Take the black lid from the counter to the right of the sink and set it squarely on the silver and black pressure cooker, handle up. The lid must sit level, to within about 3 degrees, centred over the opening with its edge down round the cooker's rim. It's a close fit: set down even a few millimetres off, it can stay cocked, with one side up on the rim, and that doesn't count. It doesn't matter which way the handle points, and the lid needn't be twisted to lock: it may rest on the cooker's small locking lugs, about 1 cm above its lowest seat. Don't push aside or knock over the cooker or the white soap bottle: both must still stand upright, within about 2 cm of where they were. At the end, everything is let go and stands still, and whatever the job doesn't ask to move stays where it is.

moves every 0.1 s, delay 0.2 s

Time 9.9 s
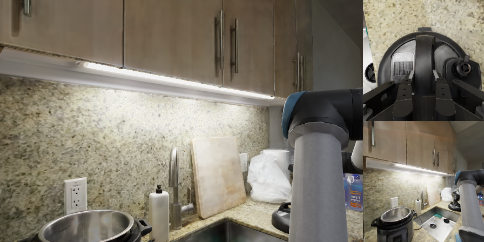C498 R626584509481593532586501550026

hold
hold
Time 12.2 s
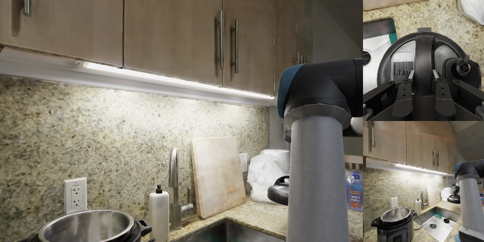C498 R617549497479593531584500555026

R452452441500495500490
R462463453500496500490
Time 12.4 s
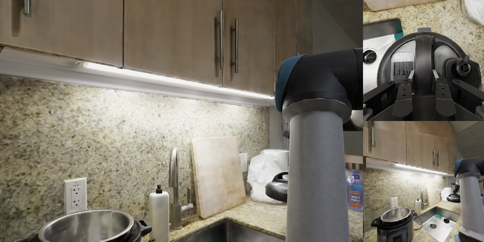C498 R612544492479593531583500556026

R460462451500496500490
R459461449500496500490
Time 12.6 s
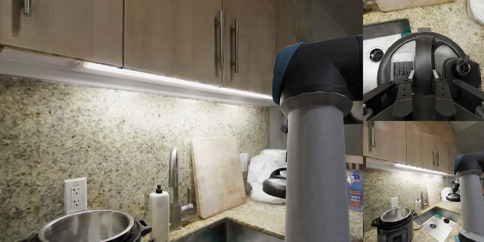C498 R607538485478593531582500557026

R455457445500496500490
R451453440500495500490
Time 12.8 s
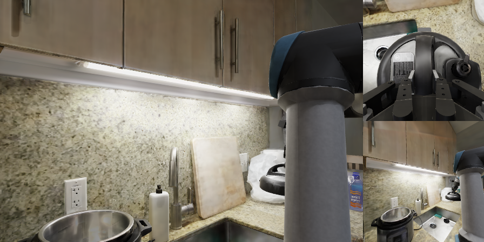C498 R603534480478593530581500559026

R461463453500496500490
R460462451500496500490
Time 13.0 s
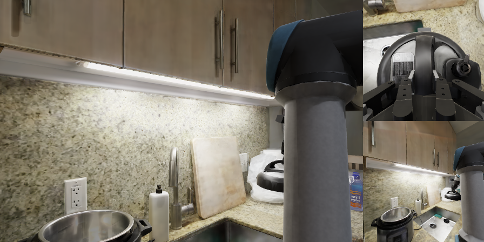C498 R597529473478593530580500560026

R459461450500496500490
R455458445500495500490
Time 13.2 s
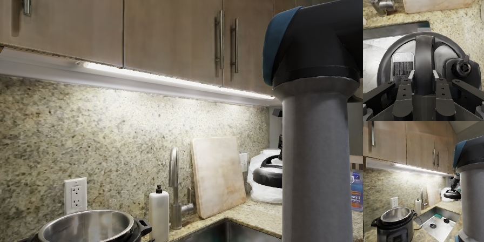C498 R592524467477593530579500561026

R452454440500495500490
R462464453500496500490
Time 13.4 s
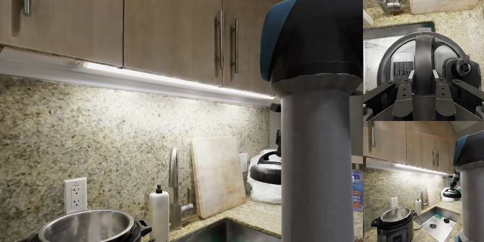C498 R587519461477593529578500562026

R466468457500496500490
R469471462500496500490
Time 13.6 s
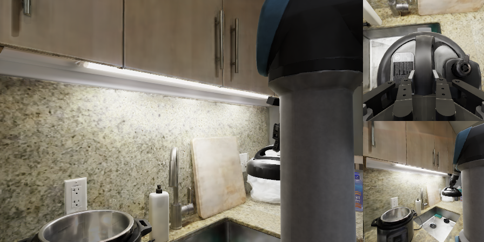C498 R582514454476593529577500564026

R477479472500497500490
R483486481
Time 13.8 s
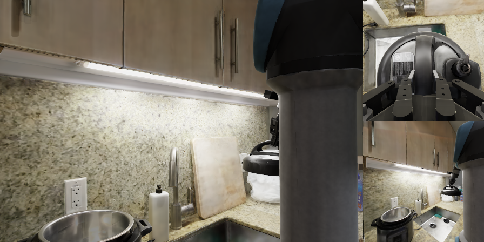C498 R577509449476593529576500565026

R490492489
R494497494
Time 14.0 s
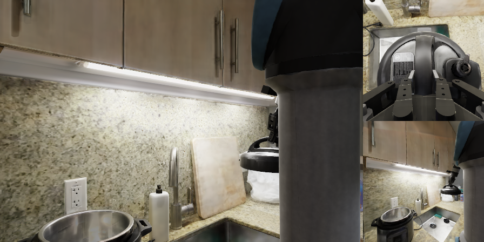C498 R575508446476593529575499566026

R497499497
R498500499
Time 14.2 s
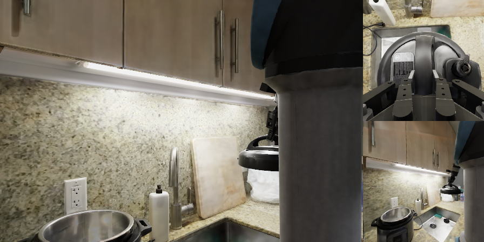C498 R574507445476593529575499566026

hold
hold
